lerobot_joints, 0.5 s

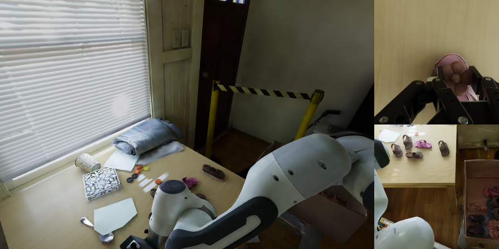R joints 48 74 8 -62 12 143 110, 431 653 37, -12 28 -95, 93 37 -1, 38. Camera 176 702 754, 73 -45 -52, -51 -86 3
{"j1.pos": 47.9, "j2.pos": 74.1, "j3.pos": 8.2, "j4.pos": -61.6, "j5.pos": 12.1, "j6.pos": 142.8, "j7.pos": 109.9, "grip.pos": 43}

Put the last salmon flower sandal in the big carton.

{"j1.pos": 41.3, "j2.pos": 55.3, "j3.pos": 10.2, "j4.pos": -87.6, "j5.pos": 11.5, "j6.pos": 148.6, "j7.pos": 96.3, "grip.pos": 0}
